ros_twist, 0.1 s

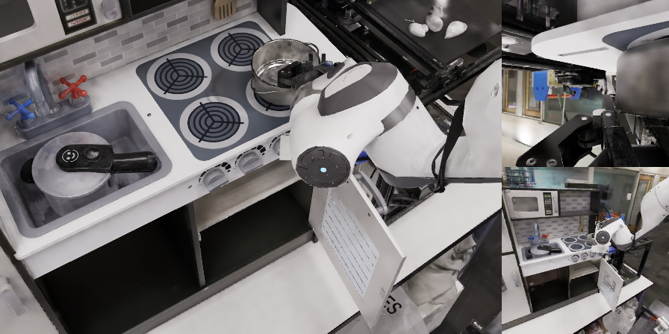R 657 -144 578, 64 -67 -37, 72 69 0, 17. Camera 163 470 1344, 43 -40 -81, -68 -73 0

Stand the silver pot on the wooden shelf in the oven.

twist: {linear: {x: 0.000, y: 0.000, z: 0.000}, angular: {x: 0.00, y: 0.00, z: 0.00}}
gripper: {position: 0.016}
